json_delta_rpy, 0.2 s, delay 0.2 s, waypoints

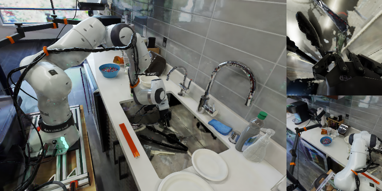R 610 35 21, 18 -33 -93, 88 48 0, 34. Camera 124 -603 803, 34 75 -56, 92 -38 6

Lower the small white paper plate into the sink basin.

{"arm": {"position": {"x": -9.2, "y": -28.2, "z": 69.0}, "rotation": {"roll": -0.7, "pitch": 1.3, "yaw": 4.4}, "grip": 0.44}}
